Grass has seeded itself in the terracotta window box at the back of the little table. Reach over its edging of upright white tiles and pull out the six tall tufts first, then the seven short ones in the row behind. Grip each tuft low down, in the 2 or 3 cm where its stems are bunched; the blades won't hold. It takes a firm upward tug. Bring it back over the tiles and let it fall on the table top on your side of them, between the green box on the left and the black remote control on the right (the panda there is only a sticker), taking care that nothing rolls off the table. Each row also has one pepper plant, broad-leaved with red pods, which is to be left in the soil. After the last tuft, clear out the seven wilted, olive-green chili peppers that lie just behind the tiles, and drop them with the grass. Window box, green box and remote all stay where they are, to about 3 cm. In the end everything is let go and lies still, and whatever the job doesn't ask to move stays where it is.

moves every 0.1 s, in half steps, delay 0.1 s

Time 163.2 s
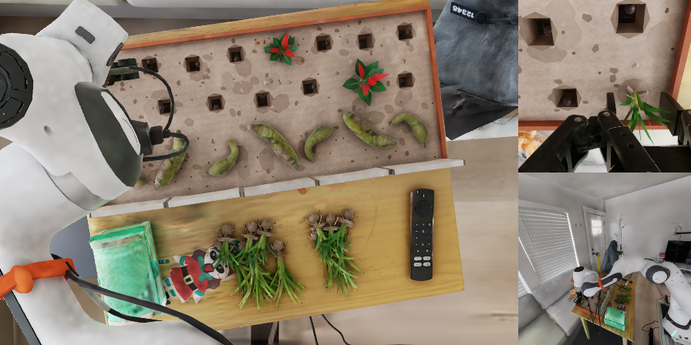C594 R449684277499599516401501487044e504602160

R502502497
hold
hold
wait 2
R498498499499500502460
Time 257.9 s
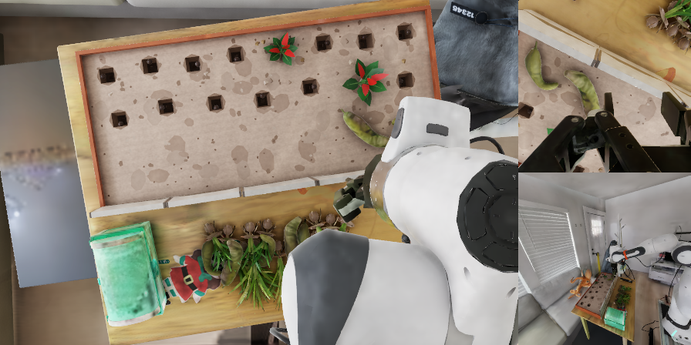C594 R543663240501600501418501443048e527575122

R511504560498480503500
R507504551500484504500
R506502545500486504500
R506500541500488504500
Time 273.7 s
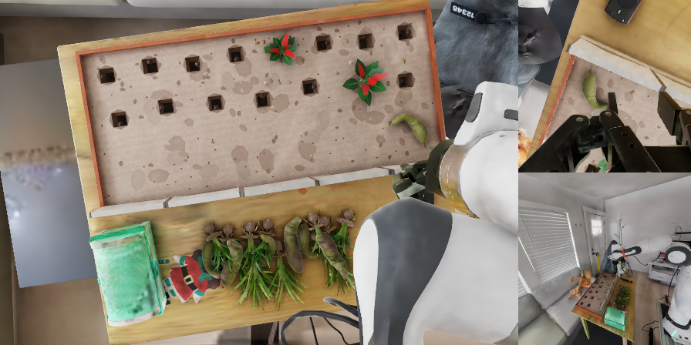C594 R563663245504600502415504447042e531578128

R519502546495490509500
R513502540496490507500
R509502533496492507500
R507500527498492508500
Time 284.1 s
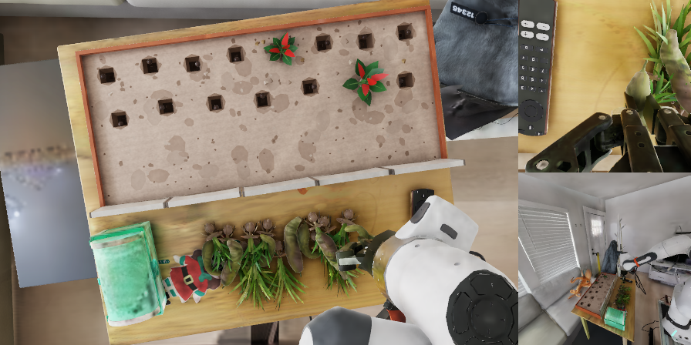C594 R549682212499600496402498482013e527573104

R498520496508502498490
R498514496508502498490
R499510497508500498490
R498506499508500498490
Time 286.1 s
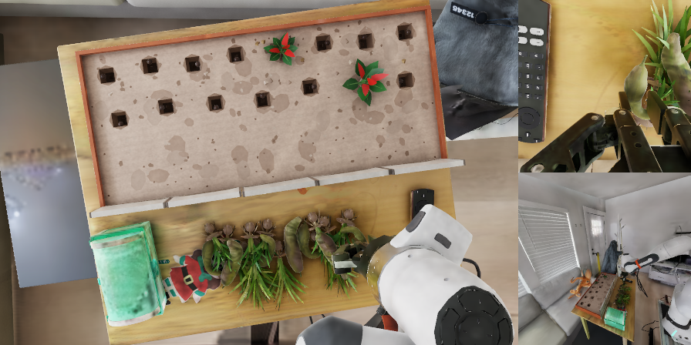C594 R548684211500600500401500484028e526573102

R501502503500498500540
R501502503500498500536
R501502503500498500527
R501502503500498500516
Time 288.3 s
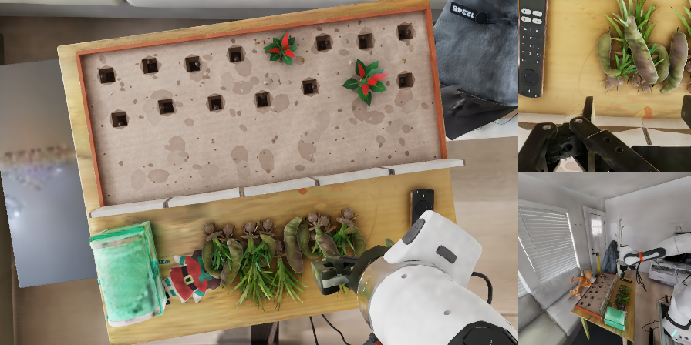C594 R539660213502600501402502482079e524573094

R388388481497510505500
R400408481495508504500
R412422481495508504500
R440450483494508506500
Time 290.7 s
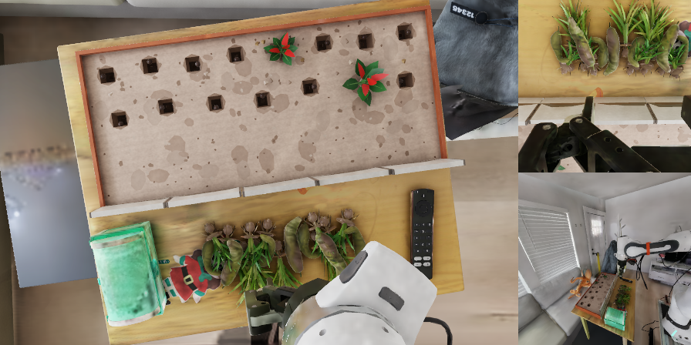C594 R519640210500600500401500487079e522573090

hold
hold
hold
hold
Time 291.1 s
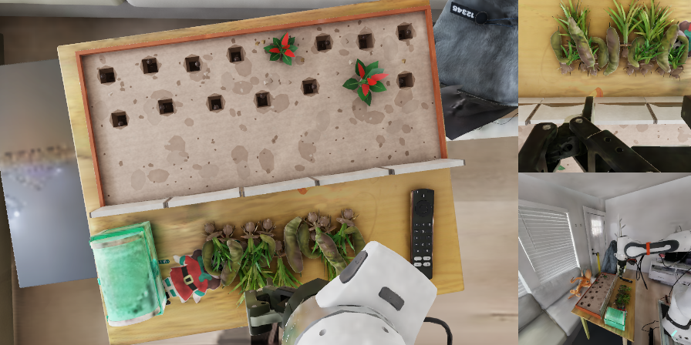C594 R519640210500600500401500487079e522573090

done
